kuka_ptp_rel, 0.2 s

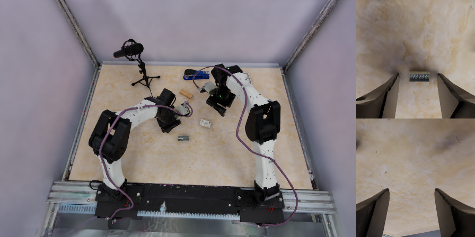R joints 21 133 121 -77 1 -36, 410 -176 67, 0 0 -100, 83 -56 0, 60. L joints -28 110 72 -36 12 37, 332 114 18, 13 -31 -94, -92 -39 0, 49. Camera -88 31 913, 46 3 -89, 4 -100 -1

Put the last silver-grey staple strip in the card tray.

R: GRIP(61.1)
L: PTP_REL {A1 0.03, A2 -0.02, A3 -0.13, A4 0.21, A5 0.24, A6 0.14}
L: GRIP(45.0)
